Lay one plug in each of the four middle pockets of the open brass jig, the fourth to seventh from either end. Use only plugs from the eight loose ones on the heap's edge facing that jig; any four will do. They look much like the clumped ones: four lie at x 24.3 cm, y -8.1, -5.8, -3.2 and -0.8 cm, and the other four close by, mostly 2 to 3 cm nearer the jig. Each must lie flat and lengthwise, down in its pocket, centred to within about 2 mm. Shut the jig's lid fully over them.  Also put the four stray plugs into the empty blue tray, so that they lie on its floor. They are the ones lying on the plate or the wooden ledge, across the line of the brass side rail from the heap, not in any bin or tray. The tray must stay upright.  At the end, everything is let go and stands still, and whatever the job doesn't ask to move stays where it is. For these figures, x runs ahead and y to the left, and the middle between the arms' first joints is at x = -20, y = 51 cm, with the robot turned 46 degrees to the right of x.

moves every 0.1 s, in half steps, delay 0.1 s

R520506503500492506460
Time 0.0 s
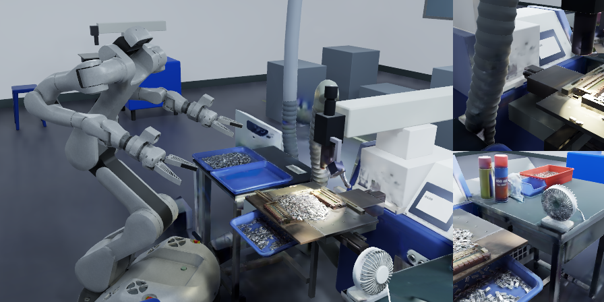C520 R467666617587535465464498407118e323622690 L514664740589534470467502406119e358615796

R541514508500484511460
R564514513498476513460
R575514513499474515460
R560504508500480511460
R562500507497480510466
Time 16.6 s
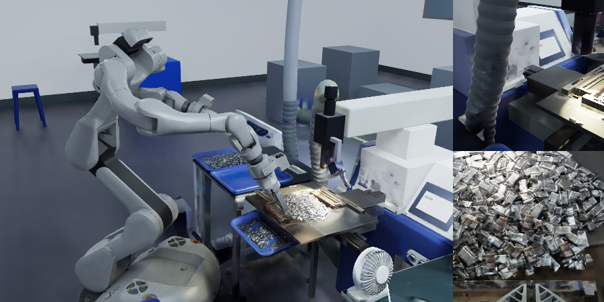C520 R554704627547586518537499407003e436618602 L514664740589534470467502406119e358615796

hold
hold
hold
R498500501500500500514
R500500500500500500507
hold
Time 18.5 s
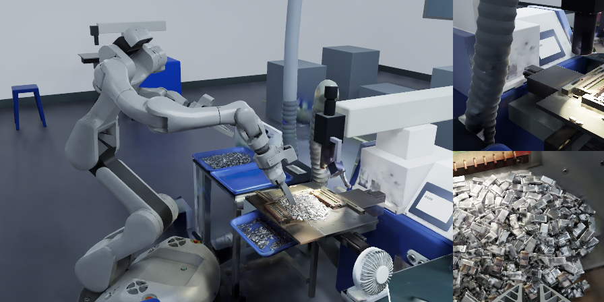C520 R561699630547588509521499402009e444618610 L514664740589534470467502406119e358615796

R505498509501506502500
R507494508501506502500e511488507
R505498509501506502500e513486506
R516490503500508500500
R516488503500508500500
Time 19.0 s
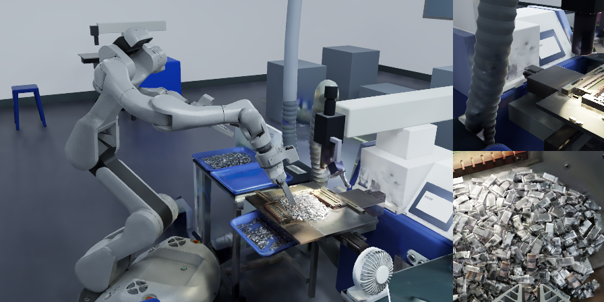C520 R562700632545589507516500401009e447617613 L514664740589534470467502406119e358615796

R510492505
R506492504
R503494501
R500494500
R500494500
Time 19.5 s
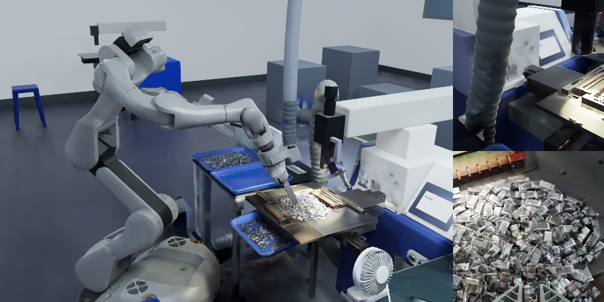C520 R563699632546589506514499401009e449617615 L514664740589534470467502406119e358615796

R500496500
hold
hold
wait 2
R513504502500498500500
R523508504500496500500
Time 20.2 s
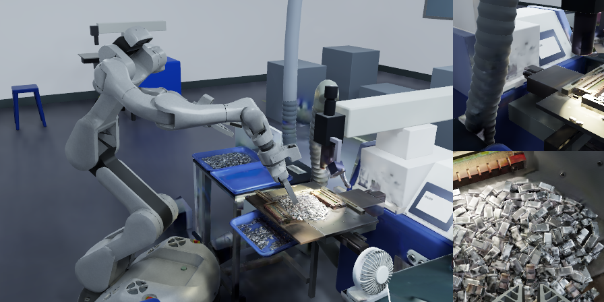C520 R564699632545589506514500401009e450616616 L514664740589534470467502406119e358615796

R527508505499496498500
R527504505499496498500
R520508501
R516506503
R513508502
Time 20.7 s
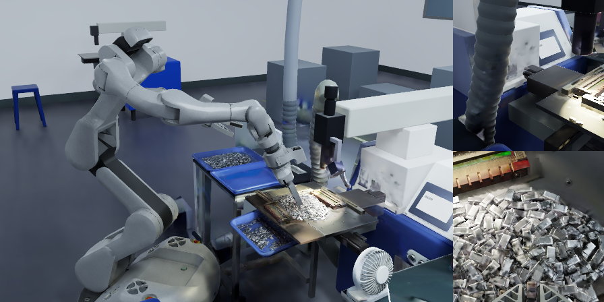C520 R568701633545589507516500401009e453614620 L514664740589534470467502406119e358615796

R511508502
R511508500499498498500
R511506500
R508506499
R506504500
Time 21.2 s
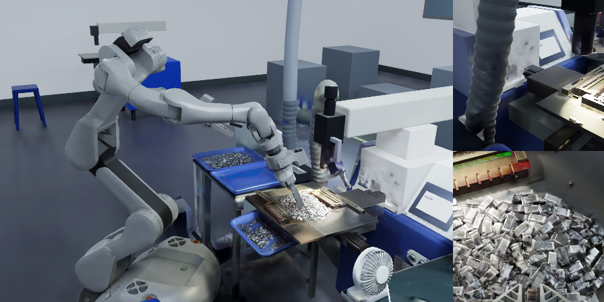C520 R570703633545589508517500401009e454614622 L514664740589534470467502406119e358615796

R504504499
R502504499
hold
hold
hold
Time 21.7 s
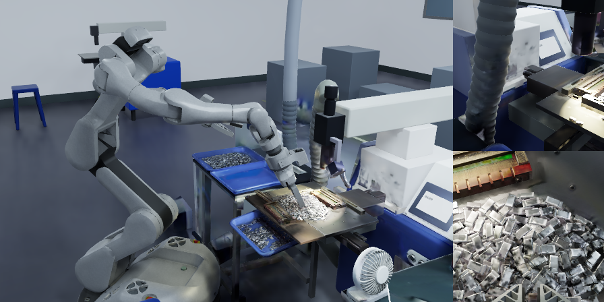C520 R570703633545589508517500402009e454614622 L514664740589534470467502406119e358615796

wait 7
R499504498
R499508498
R500508500
R501504502
hold
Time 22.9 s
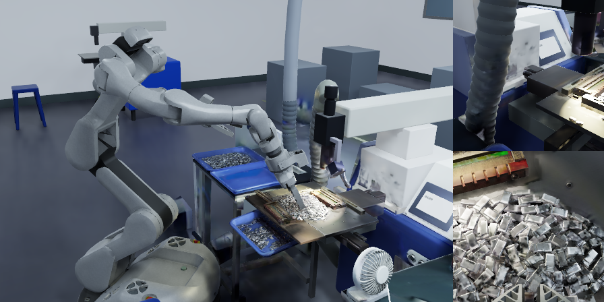C520 R570704633546589507517499401009e454615622 L514664740589534470467502406119e358615796

hold
hold
R499500503500498500495
R498500501500498500495
hold
hold
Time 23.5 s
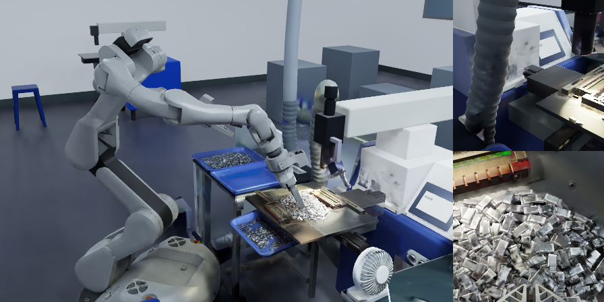C520 R570705633546589508518499402002e453615621 L514664740589534470467502406119e358615796

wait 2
R500492500
R500484500
R479478495500496500500
R460474489500492500500
R439484478501486502500
R430494477501486502500
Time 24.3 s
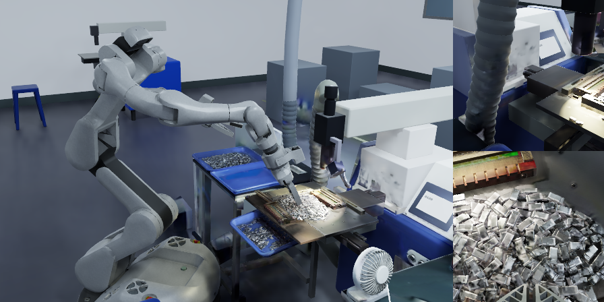C520 R564700633545588511524500403002e449614614 L514664740589534470467502406119e358615796

R438498476499488503500
R446502479499490503500
R454502485498492501500
R460502485498494501500
R468502488501494502500
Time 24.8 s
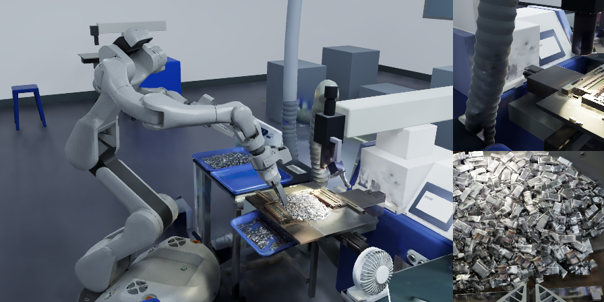C520 R553699629544589514532499405002e439614603 L514664740589534470467502406119e358615796

R475502490
R482498492500496500500
R486496497
R488498496
R490498495500498500500
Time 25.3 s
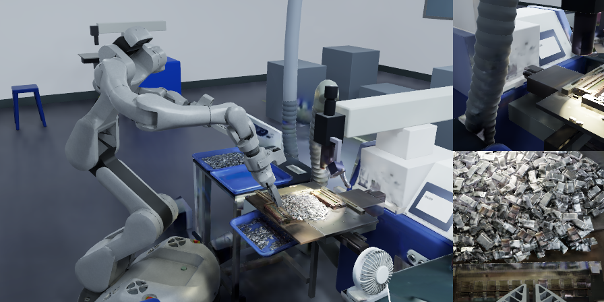C520 R548700627543589515535499406002e435613599 L514664740589534470467502406119e358615796

R489500498500496500500e489488487
R489500498e489486487
R499488498
R504488499
R504494501
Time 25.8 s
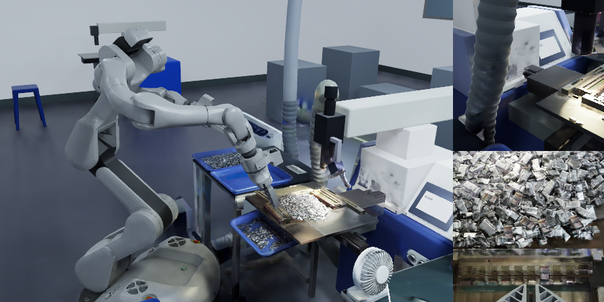C520 R545701627542589516537499407002e433612597 L514664740589534470467502406119e358615796

R503494501
R503494501
R503496501
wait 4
R512504504
R522510507
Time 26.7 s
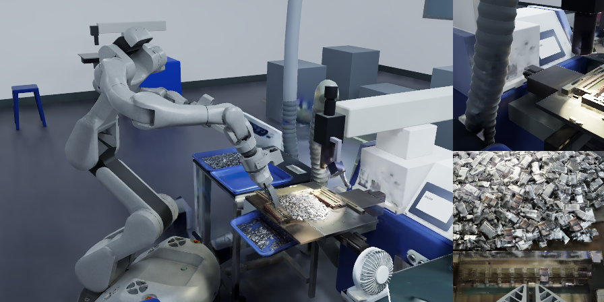C520 R546700627543589516536500407002e434612598 L514664740589534470467502406119e358615796

R522512509
R518508508
R513510506
R510510503
R505512502
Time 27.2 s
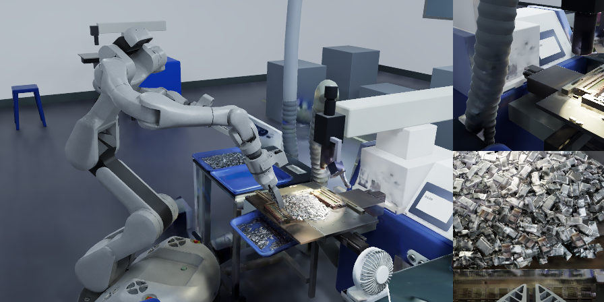C520 R551702629543589516536499407002e438613601 L514664740589534470467502406119e358615796

R503512503
R503514503
R501514504
R499514503
R496512501
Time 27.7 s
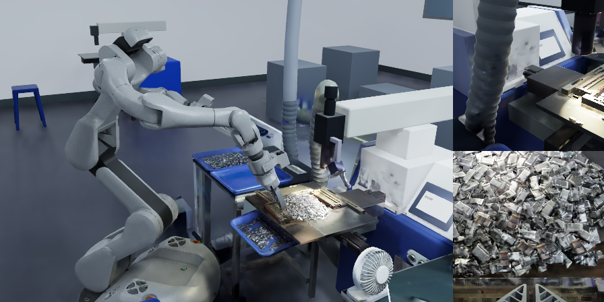C520 R552704629543589516536499407002e439613602 L514664740589534470467502406119e358615796

R494510500
R496508499
R496508499
R496508499
R496508499
R496506501
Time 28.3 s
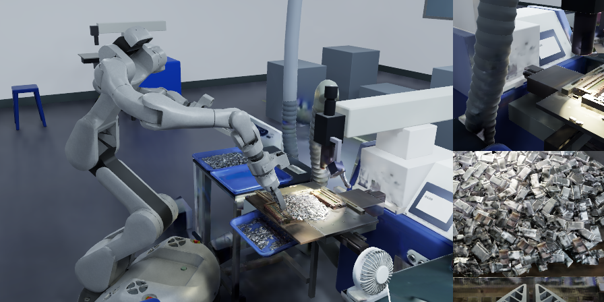C520 R552704629543589516537499407002e439614602 L514664740589534470467502406119e358615796

hold
hold
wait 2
R500500500500500500507
R500500500500500500507
R500500500500500500506
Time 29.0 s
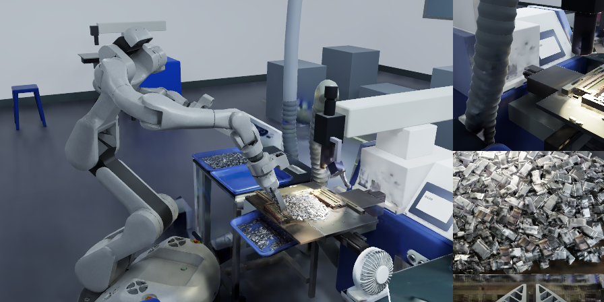C520 R552705629543589516537499407006e439614602 L514664740589534470467502406119e358615796

hold
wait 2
R500492500
R500484500
R510476509500512500500
R521468518500524500500
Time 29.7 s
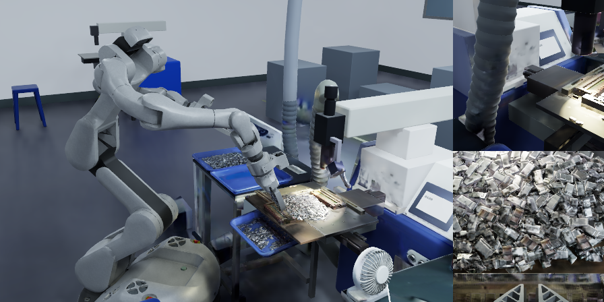C520 R553702629544589515533499406007e440615603 L514664740589534470467502406119e358615796

R521482528499528503500
R517496528499528504500
R508502523501516504500
R505502519501514502500
R508498516501518502500
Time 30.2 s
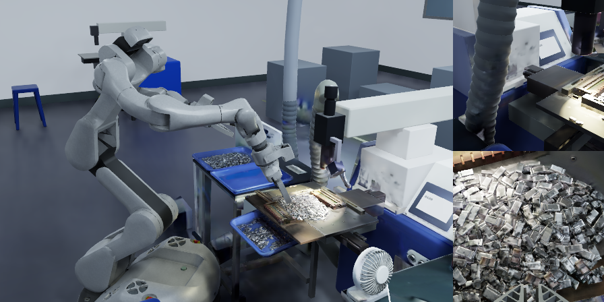C520 R558699634545589505513499401007e445617610 L514664740589534470467502406119e358615796

R511500519501516502500
R513498517501512502500
R510496516502510499500
R509496514502510499500e507496508
R509498512503510501500e509494507
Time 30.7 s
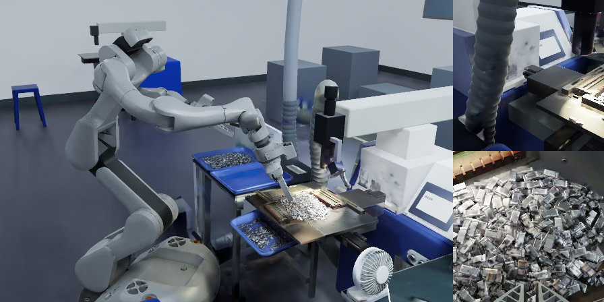C520 R559700638544590500502499400007e448619615 L514664740589534470467502406119e358615796

R513492506500510500500
R515488507499510498500
R509492507
R504494505
hold
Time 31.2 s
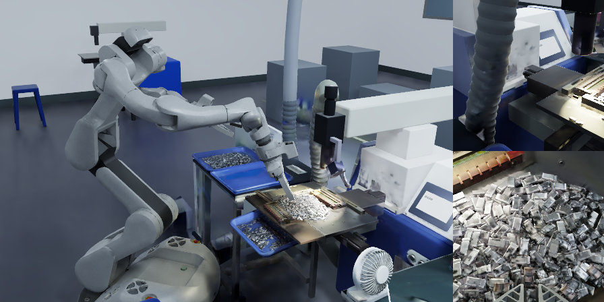C520 R561699638544590497496499400007e450618618 L514664740589534470467502406119e358615796

R501496504
R501498504
R501498502
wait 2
R515504501
R525508499
R527508499498498501500
R523504498
R515504499
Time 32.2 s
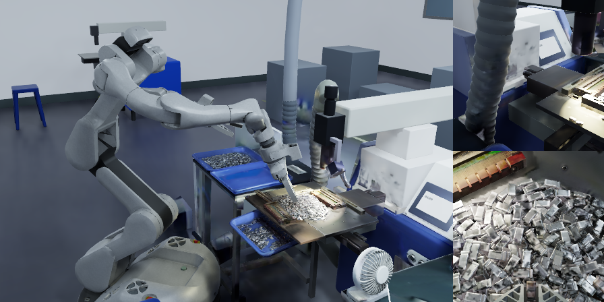C520 R566701639544590498496500400007e452617621 L514664740589534470467502406119e358615796

R510506498498496501500
R508506497
R507504495
R505506496
R505504496
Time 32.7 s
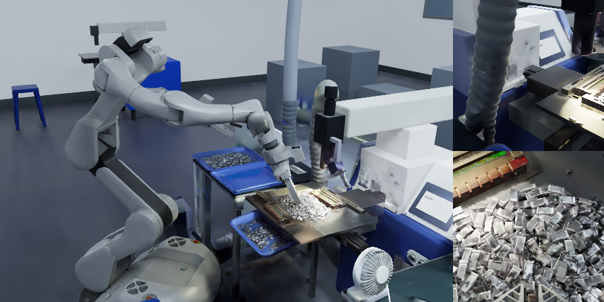C520 R568703639544590499497500400007e454616624 L514664740589534470467502406119e358615796

R503502497
R503502497
R502500495
R502500495
R502498495
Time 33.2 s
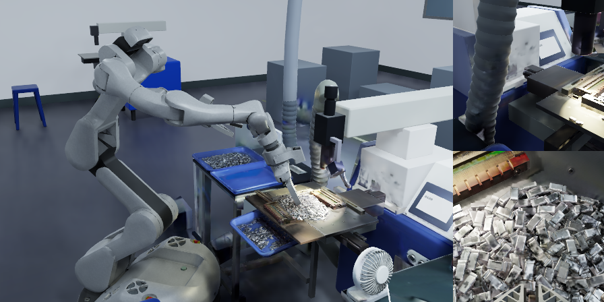C520 R568704639544590499498500400007e455616625 L514664740589534470467502406119e358615796

R502498495
R503498497
R503498497
R501498497
hold
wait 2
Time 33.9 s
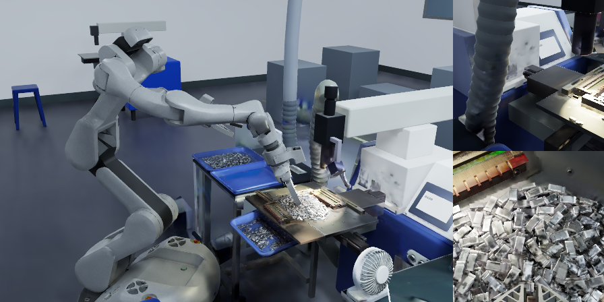C520 R568704639544590499498499400007e455616625 L514664740589534470467502406119e358615796

R501504497
R501508497
R500506500
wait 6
R499504503
R499504503
R499504503
hold
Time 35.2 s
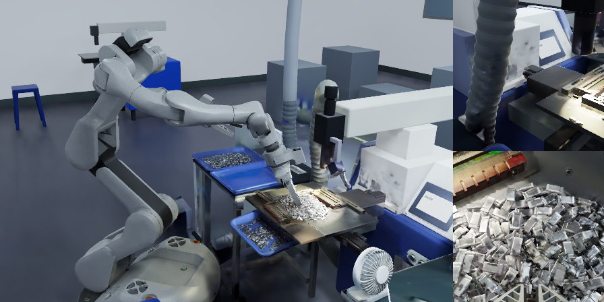C520 R569705638544590498498499400007e455617625 L514664740589534470467502406119e358615796

hold
hold
R499502498500500500495
R500502500500500500495
hold
hold
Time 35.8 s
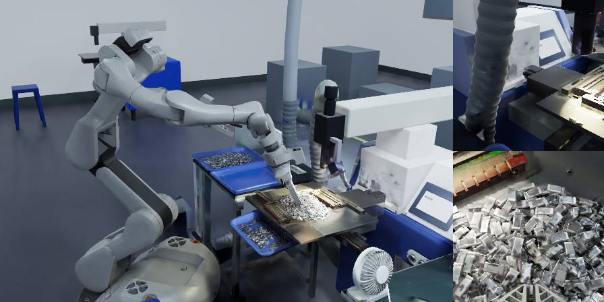C520 R569705639544590498498499400002e454617624 L514664740589534470467502406119e358615796

hold
R497494499500500500507
R497484499
R478478493500490500500
R460476485502478499500
R443480472500472500500
R438484465498472501500
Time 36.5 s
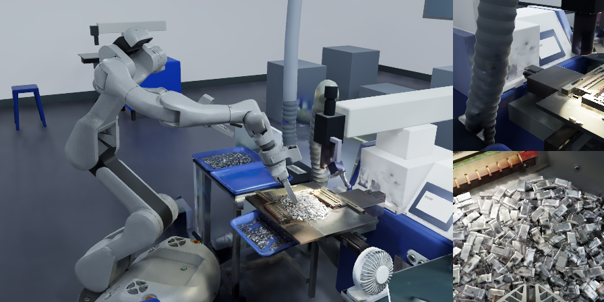C520 R562702637544590505510500401002e449616616 L514664740589534470467502406119e358615796

R455486472498478501500
R465488474500482500500
R467490480500484500500
R469490479499486498500
R475490484499488498500
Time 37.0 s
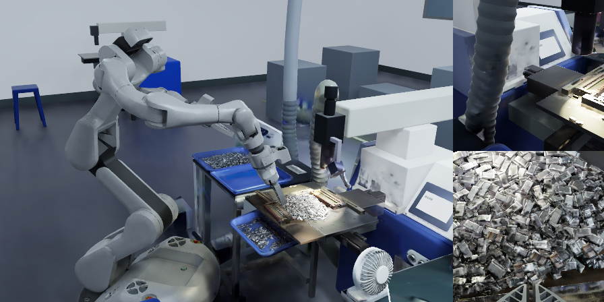C520 R551701633542590512527500404002e441614604 L514664740589534470467502406119e358615796

R483490487500490500500
R490488491499492498500
R495488491
R495490493499496498500
R495492493500494500500
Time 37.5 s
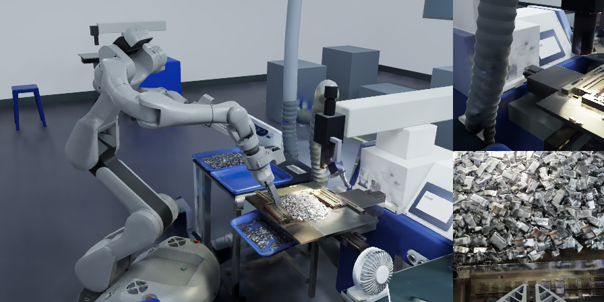C520 R547701631541590514533500406002e437612600 L514664740589534470467502406119e358615796

R496490495499494498500
R495488493499496498500
R499490496
R503492497
R504492499e500486494
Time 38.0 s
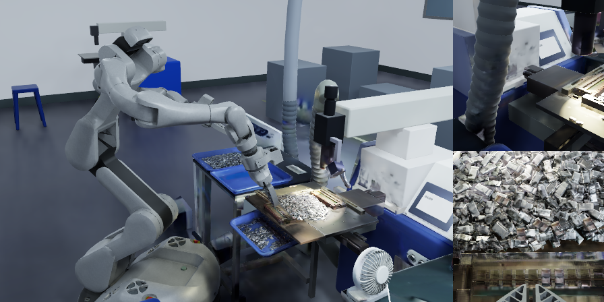C520 R545701630541590516536500407003e435611598 L514664740589534470467502406119e358615796

R504492499e501486496
R512484498
R506490500
hold
hold
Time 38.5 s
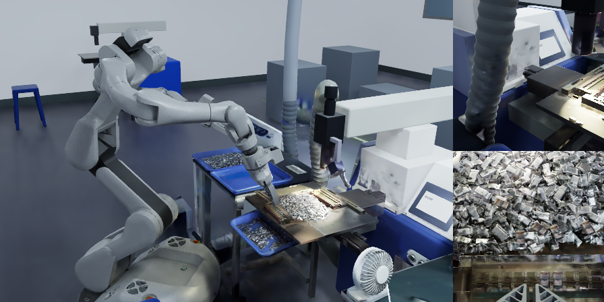C520 R546700630541590516536499407003e436610598 L514664740589534470467502406119e358615796

hold
hold
hold
hold
R512508504500498500509
R520512508
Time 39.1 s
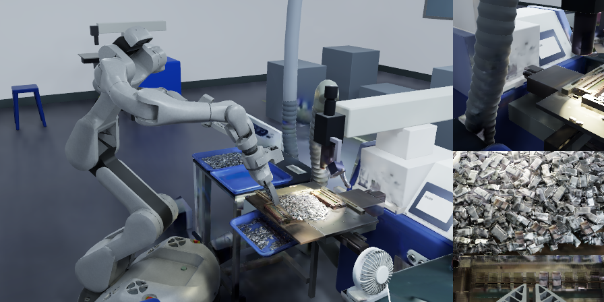C520 R546700630541590516537500407003e436610598 L514664740589534470467502406119e358615796

R523510511
R518508508
R513510506
R510512503
R508512504
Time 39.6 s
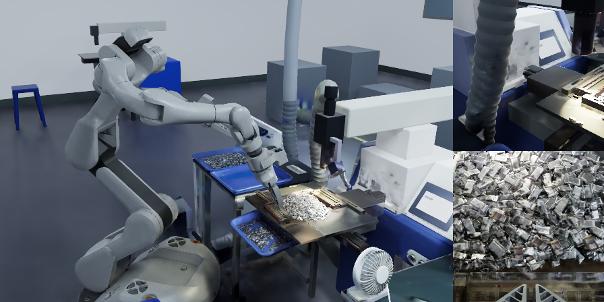C520 R550702632541590516537499407003e439610601 L514664740589534470467502406119e358615796

R506514504
R504514505
R499514503
R496512501
R496512501
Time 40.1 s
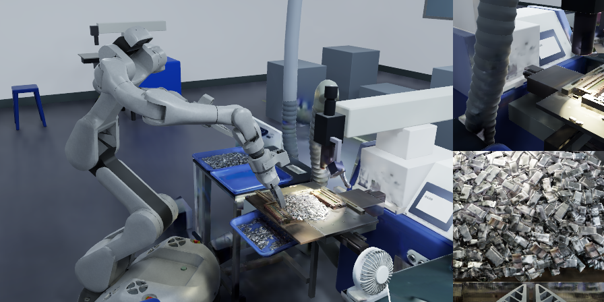C520 R552703632542590516537499407003e441611603 L514664740589534470467502406119e358615796

R496510501
R496508501
R496508501
R496508501
R496508501
R498504501
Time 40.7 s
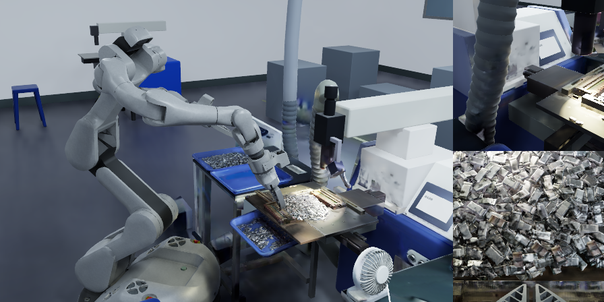C520 R552704632541590516537499407003e441611603 L514664740589534470467502406119e358615796

hold
hold
hold
R497502499
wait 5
R500500500500502500514
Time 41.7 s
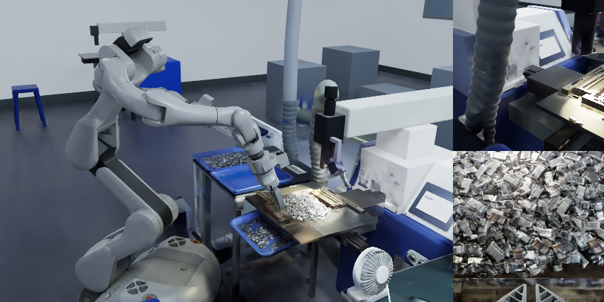C520 R551705632541590516537499407003e440612603 L514664740589534470467502406119e358615796

R500500500500502500506
hold
hold
hold
hold
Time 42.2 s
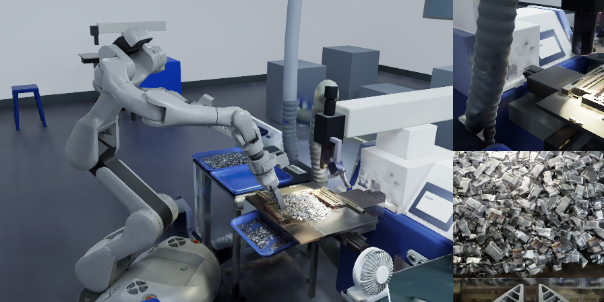C520 R551705632541590516537499407007e440612602 L514664740589534470467502406119e358615796

hold
R499494498
R499486498
R501478502503492490500
R504470505508486482500
R503484503511482477500
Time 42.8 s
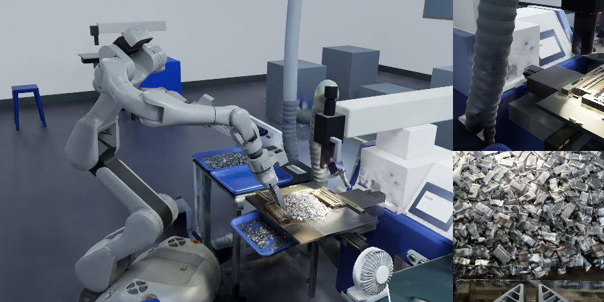C520 R552701634546587521541500409007e437612600 L514664740589534470467502406119e358615796

R497504503509482478500
R494508502506490487500
R496506499
hold
hold
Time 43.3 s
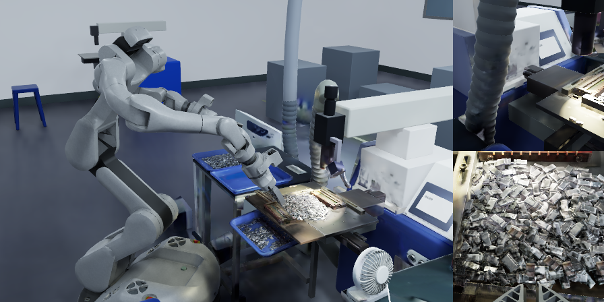C520 R551701634552581528548500412007e429613595 L514664740589534470467502406119e358615796

hold
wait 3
R503500503
R508502504
R510502505
R511502507
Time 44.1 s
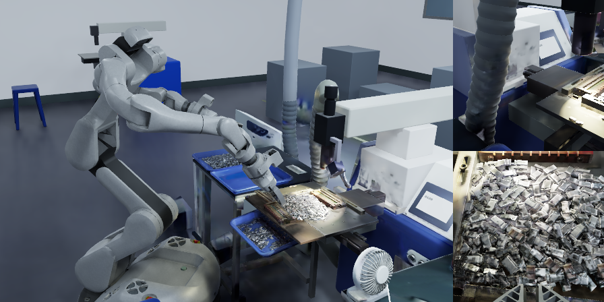C520 R552701635552581528548499412007e429613595 L514664740589534470467502406119e358615796

R511502507
R511500507
R508500505
R508500505
R510500505
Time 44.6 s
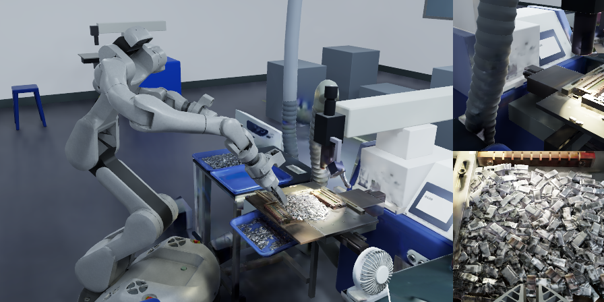C520 R554702636552581528548499412007e432614597 L514664740589534470467502406119e358615796

R511500507
R511500507
R513500506
R513500506
R513500506
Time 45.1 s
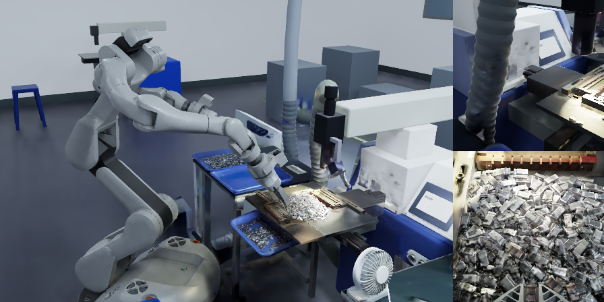C520 R557702637552581528548500412007e434614599 L514664740589534470467502406119e358615796

R511500507
R511500507
R510502505
R508506504
R506508504
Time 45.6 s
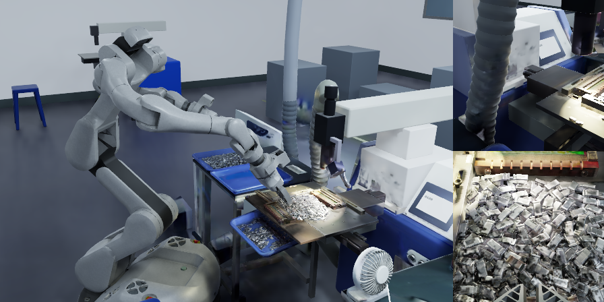C520 R559703638552581528548499412007e436615600 L514664740589534470467502406119e358615796

R506510504
R503508503
R501506502
hold
hold
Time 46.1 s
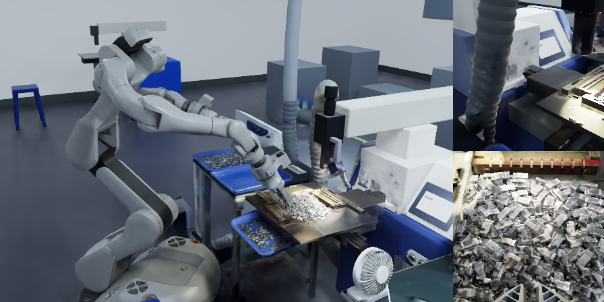C520 R559705639552581528548499412007e436616601 L514664740589534470467502406119e358615796

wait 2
R502504499
R502508499
R500508500
R498504501
hold
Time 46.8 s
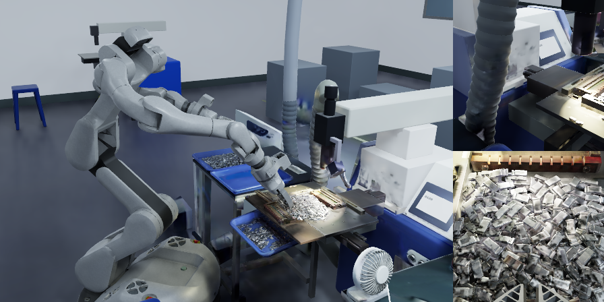C520 R560706639552581528548499412007e437616602 L514664740589534470467502406119e358615796

hold
hold
R500500500500500500495
R500500500500500500495
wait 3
R500492500500500500507
R500484500
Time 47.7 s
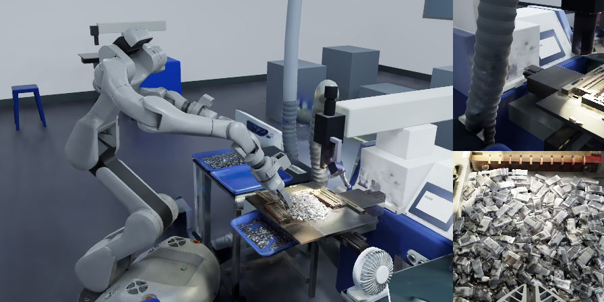C520 R559706639552581528548499412002e435616601 L514664740589534470467502406119e358615796

R479476490500504500500
R462470482500510500500
R472480481500508500500
R470492481500508500500
R465496485500508500500
